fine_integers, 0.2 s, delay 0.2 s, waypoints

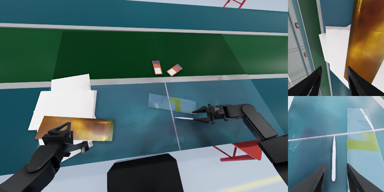R 394 -273 47, 16 79 -59, 98 -19 1, 40. L 387 347 132, 79 -8 -61, -60 9 -79, 44. Camera 272 111 647, 41 -17 -90, -15 -98 12
39404,-27265,4743,-18372,-15195,-9386,3961,38717,34691,13207,-15716,17850,-8649,4443

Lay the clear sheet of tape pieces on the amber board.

39244,-27167,4604,-18305,-15199,-9392,4010,40204,32838,14699,-15606,17869,-8966,4566
